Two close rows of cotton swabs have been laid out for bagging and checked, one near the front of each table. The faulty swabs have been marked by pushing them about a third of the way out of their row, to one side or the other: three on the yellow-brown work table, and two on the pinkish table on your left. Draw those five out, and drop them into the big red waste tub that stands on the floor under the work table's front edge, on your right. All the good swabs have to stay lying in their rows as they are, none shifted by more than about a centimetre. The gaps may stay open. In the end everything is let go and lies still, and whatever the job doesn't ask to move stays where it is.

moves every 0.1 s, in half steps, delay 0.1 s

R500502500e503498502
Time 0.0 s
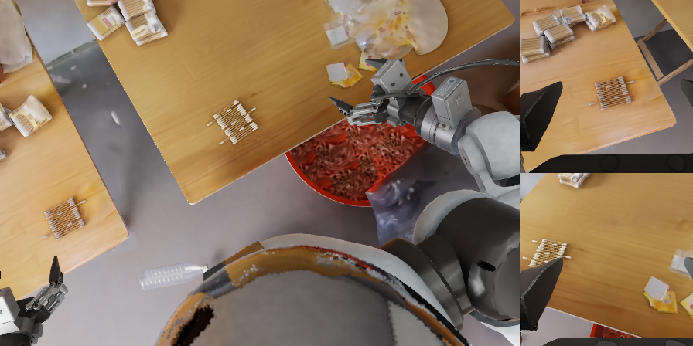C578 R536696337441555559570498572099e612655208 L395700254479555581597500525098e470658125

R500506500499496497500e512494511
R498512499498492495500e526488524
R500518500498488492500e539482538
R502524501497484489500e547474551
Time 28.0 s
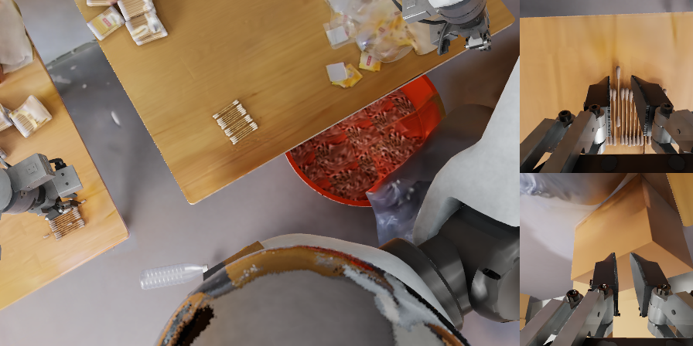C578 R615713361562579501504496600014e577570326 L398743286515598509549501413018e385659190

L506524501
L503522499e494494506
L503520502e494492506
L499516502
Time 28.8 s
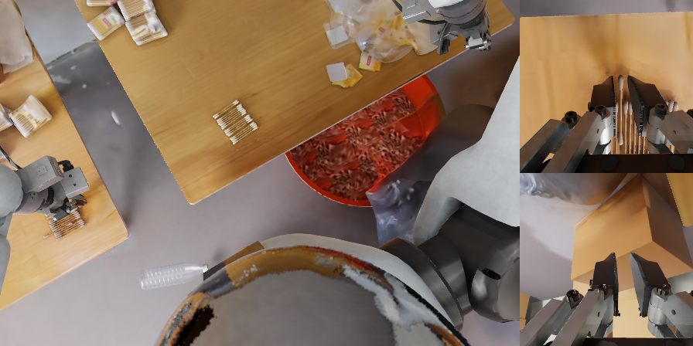C578 R615713361562579501504496600014e577570326 L399750287515598509549501413012e385659191

L503502499500500500492
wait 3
L502494501
L502488501
L500468500
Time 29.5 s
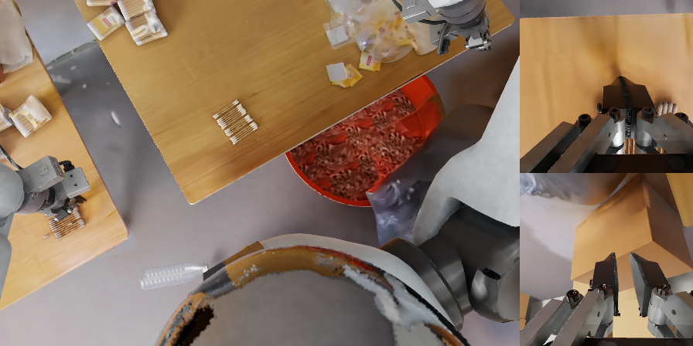C578 R615713361562579501504496600014e577570326 L400749287515598509549501413002e384658191

L497450501e482468499
L497440505e479462500
L498442503
L502466501
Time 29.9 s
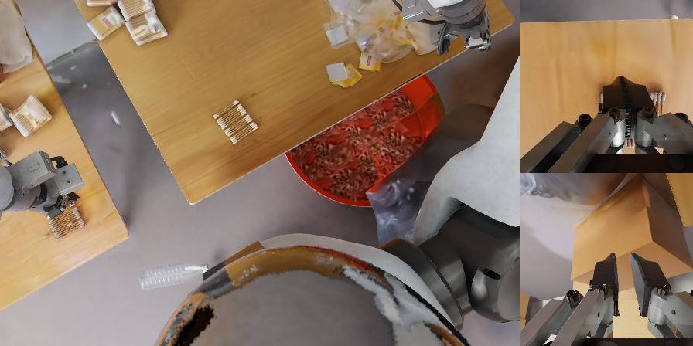C578 R615713361562579501504496600014e577570326 L399739287515599509549501413002e382654191

L500486500
hold
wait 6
L514502512502502497499e502504508
L555510542508508490499e505514528
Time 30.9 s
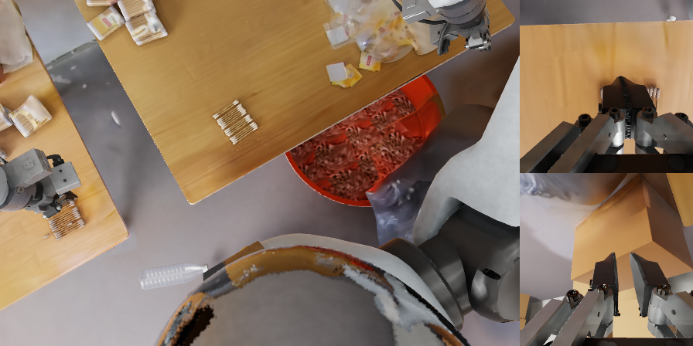C578 R615713361562579501504496600014e577570326 L400738287515598509549501413002e382654192

L613516581518516485499e511528554
L674516611523524479499e518538579
L727506627529530473499e528544602
L769488629535532467499e538542620
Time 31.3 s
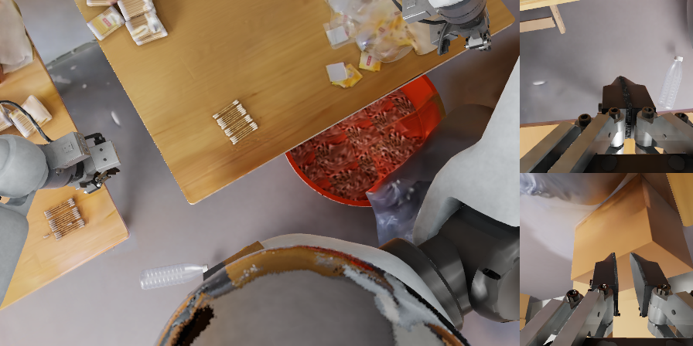C578 R615713361562579501504496600014e577570326 L427739305529593520538508408002e385659204

L799468617535532462499e549536630
L818446595533534461499e562528640
L821428565530532462499e573516644
L810420531525528464499e580504636
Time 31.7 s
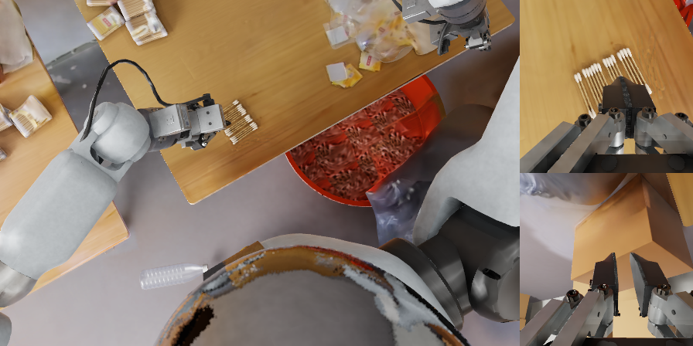C578 R615713361562579501504496600014e577570326 L489730328559574531521523405002e395665229

L785420499521526466499e586494626
L751424477518522471499e584484611
L706438464513518477499e579480592
L665450459508514482499e571478574
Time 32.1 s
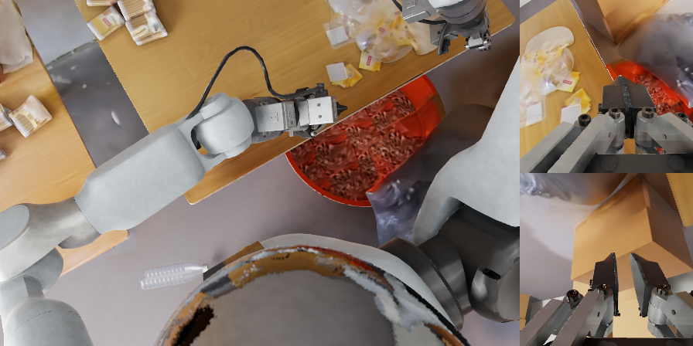C578 R615713361562579501504496600014e577570326 L551711326582551528511534406002e413664255

L615468466507510488499e553482553
L565484479504506493499e532488529
L523498492e512494511
L501504503
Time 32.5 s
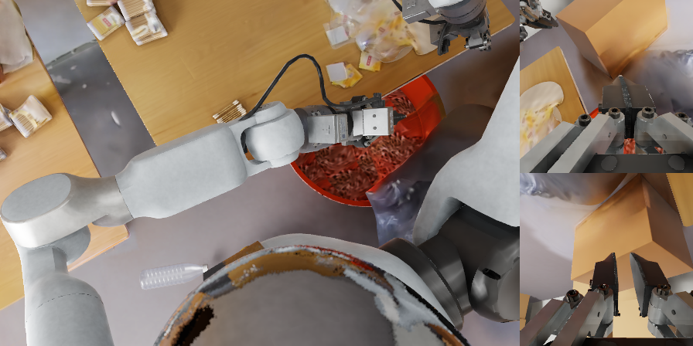C578 R615713361562579501504496600014e577570326 L567706321586544525509535407002e421662263

L499504502
hold
hold
hold
hold
